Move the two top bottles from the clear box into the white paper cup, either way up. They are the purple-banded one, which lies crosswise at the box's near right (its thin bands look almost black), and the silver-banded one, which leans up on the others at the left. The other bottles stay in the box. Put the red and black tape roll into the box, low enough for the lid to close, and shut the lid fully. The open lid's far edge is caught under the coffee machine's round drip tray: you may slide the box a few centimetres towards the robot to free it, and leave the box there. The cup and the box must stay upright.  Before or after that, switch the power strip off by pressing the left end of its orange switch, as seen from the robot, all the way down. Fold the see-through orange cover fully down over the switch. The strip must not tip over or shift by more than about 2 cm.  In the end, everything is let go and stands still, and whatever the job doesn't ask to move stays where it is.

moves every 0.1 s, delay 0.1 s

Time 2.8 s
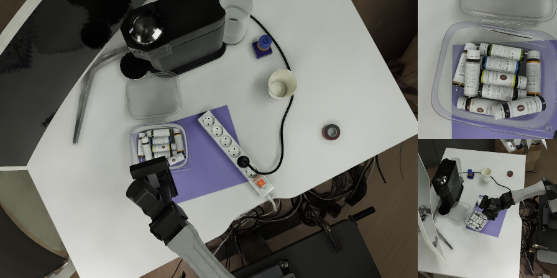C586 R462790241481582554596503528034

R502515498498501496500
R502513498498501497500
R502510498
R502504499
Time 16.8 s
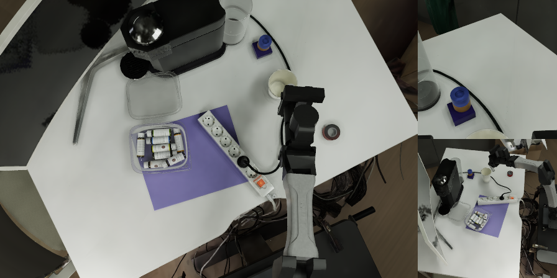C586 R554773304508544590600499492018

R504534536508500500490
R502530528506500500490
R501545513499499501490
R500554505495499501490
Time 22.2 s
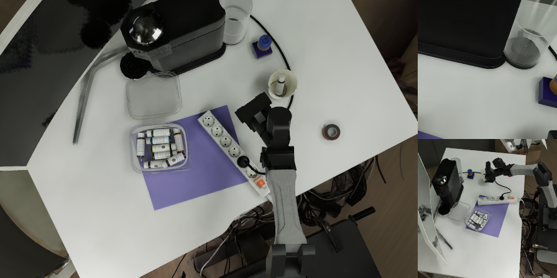C586 R527793294461558571580483557031

R465482483501474488500
R465483483501475489500
R465486483501475489500
R466490483500475489500
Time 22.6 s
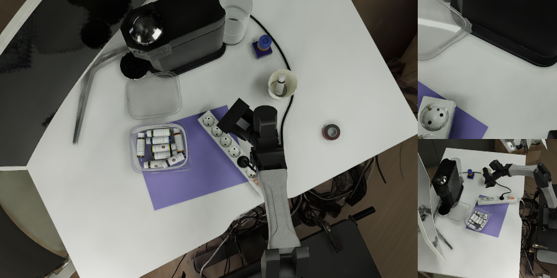C586 R516793286451568554562483577031

R467494483500475489500
R467500484499475489500
R470509483497475488500
R471514482495476487500
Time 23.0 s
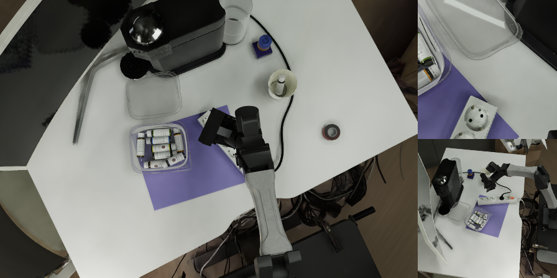C586 R506791278447576538539483590031

R472515482495476488500
R473514482496476488500
R482509491499483492500
R485509493500484492500
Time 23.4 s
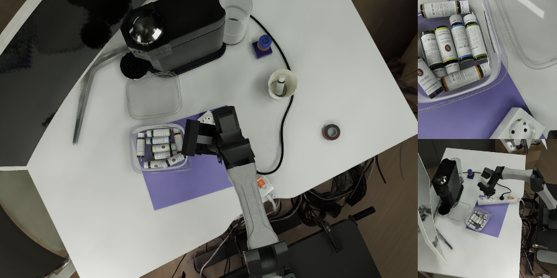C586 R496794270448584516515490598031

R487509491498486492500
R488511490497486491500
R490510494499489493500
R491509496500490494500
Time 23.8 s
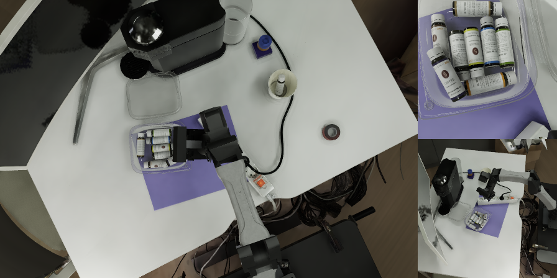C586 R492796265451587506501494600031

R494508496500491494500
R495507496499492494500
R494508495499492494500
R494509496499492495500
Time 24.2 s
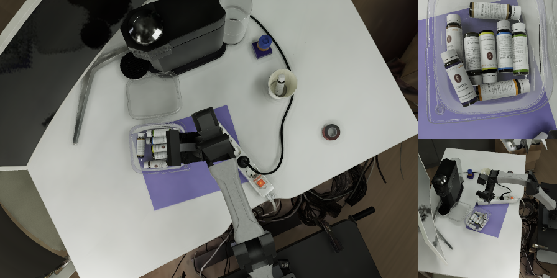C586 R489797263454589499493497600031

R494508496499493495500
R495508496499493495500
R496508497500494495500
R497507499501495496500
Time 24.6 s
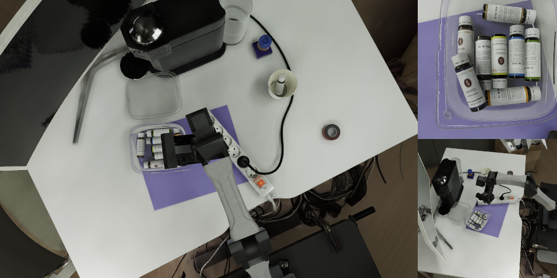C586 R487798261456589495488499599031

R500506500501496496500
R501506500500497496500
R501506501500498496500
R501506501500498497500
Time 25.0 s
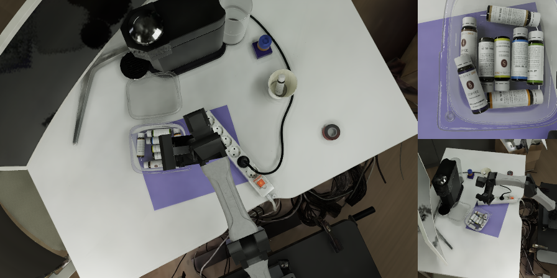C586 R486798261457590495486499599031

R501505500500498497500
R501503499
hold
hold
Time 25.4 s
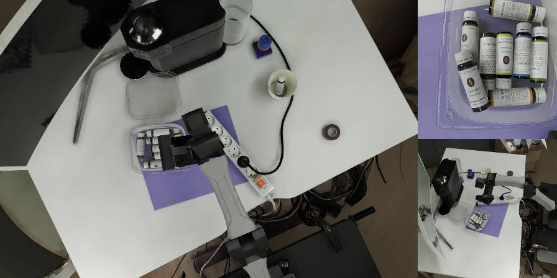C586 R487799261459591494484500599031

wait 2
R494506495499500499500
R488512489499499497500
R478516485499498494500
R473518479499497492500
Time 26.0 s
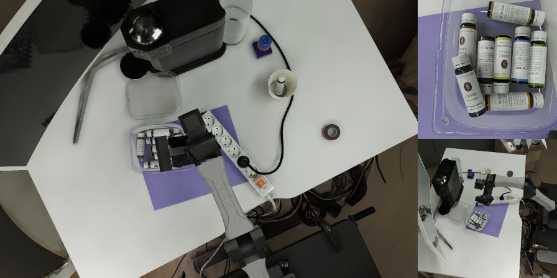C586 R483801260462592494481499598031

R468512483502497492500
R468511488503497493500
R478517492502499493500
R486520496501500494500
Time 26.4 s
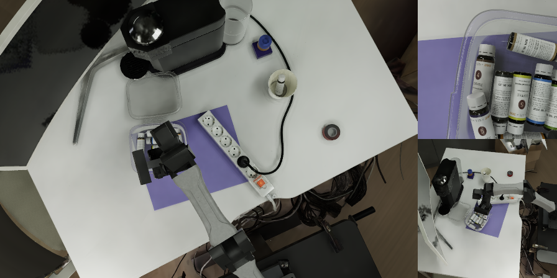C586 R471804255468594494474497596031

R496521500499502495500
R501521503499503496500
R503519505499503498500
R502516505500502499500
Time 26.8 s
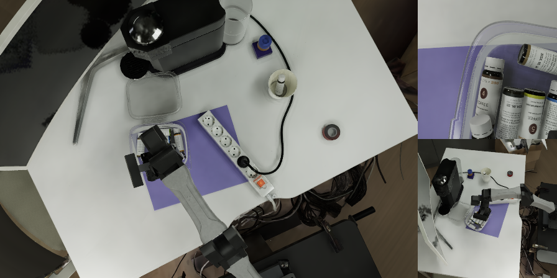C586 R468811254473596493472499596031

R505516506
R507516506498503499500
R509515503497503498500
R509515504498503499500
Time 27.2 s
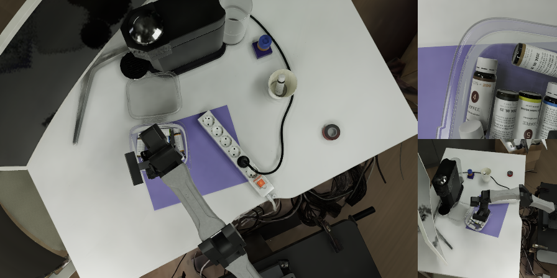C586 R468815255473596493472499596031

R508511504499503499500
R506510505
R507510502498503499500
R505510499498502499500
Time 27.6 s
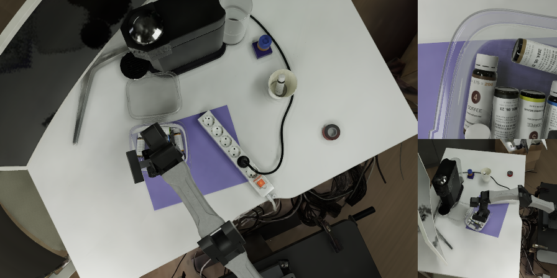C586 R468817256473596493472499596031

R502506497498501499500
R502504497
R502504498
R504504499
R504504499
R504504499
R504503499
R503503499
R502503498
R502503498
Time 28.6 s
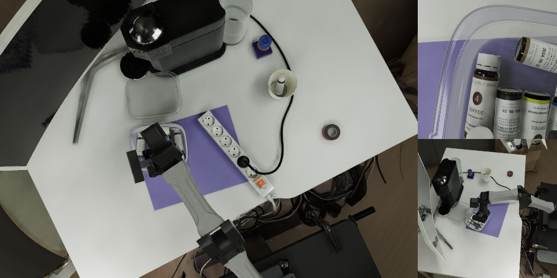C586 R468818256474596492473500596031

R502502498
R501502498
R501501498
hold
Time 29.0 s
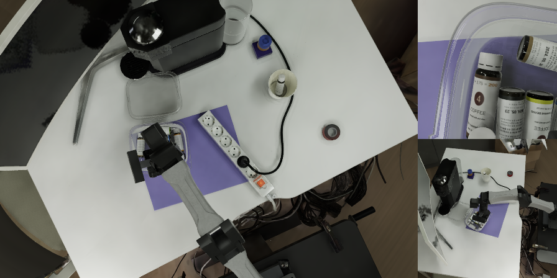C586 R469819256474596492473501596031

hold
R501500500500500500469
R500499500500500500469
R500499500500500500481
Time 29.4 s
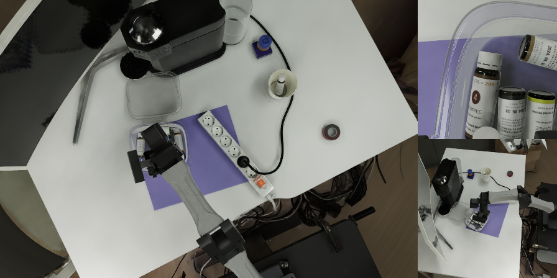C586 R469819255475596491473502596020

R500499501500500501481
R500499501500500501481
R500498501
R500491500502500501490
R500484500503500502490
R499469502505500504490
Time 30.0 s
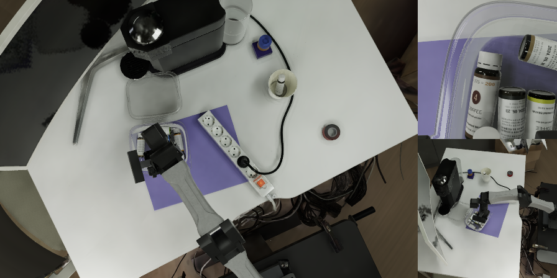C586 R469819255474596492474501596019

R497454504508500506490
R493435510512500509490
R489418516517500512490
R490429516515500510490
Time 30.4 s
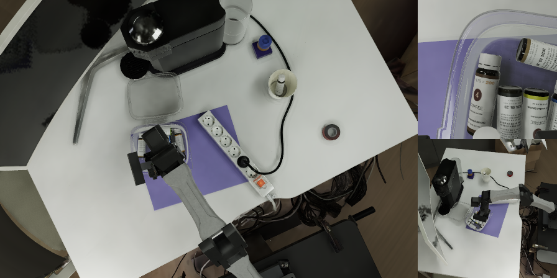C586 R469813255472596495474498596019

R501437515513505510490
R513446514511510509490
R526454515509516510490
R534458516508521511490
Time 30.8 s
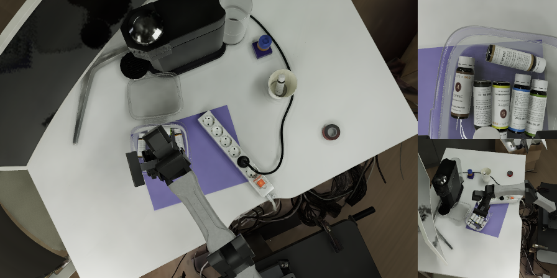C586 R470801259465594506479486597019

R537464516507524511490
R536470513506525511490
R535473511505525511490
R535474510505525511490
